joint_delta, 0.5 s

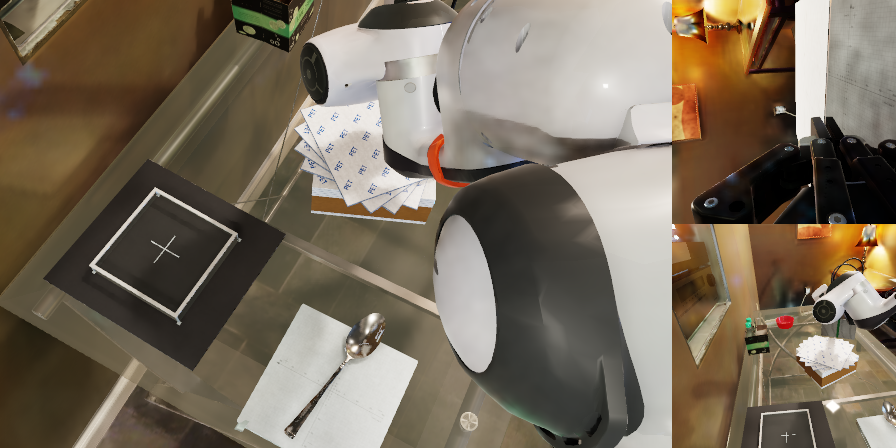R joints 7 35 1 -101 -97 118 45, 753 -95 216, 51 -82 -28, -15 24 -96, 4. Camera 151 201 801, 45 -6 -89, -3 -100 6

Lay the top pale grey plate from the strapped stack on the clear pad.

R486503523499496486490496
